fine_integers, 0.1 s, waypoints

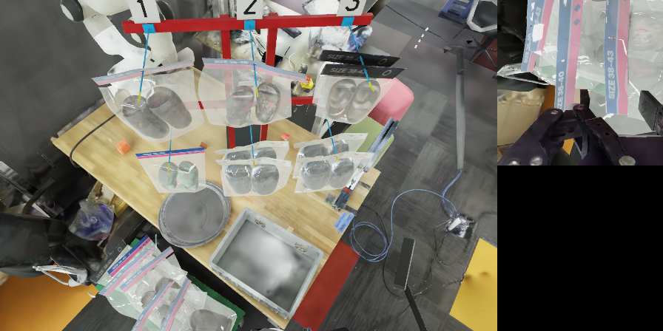R 273 397 107, 68 34 -65, -33 -65 -69, 53. Camera 190 140 1439, 49 -12 -86, -22 -98 1
27252,39714,10742,-22822,7785,-7749,5347

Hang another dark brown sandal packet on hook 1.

26908,40982,6757,-23351,7350,-7359,5277
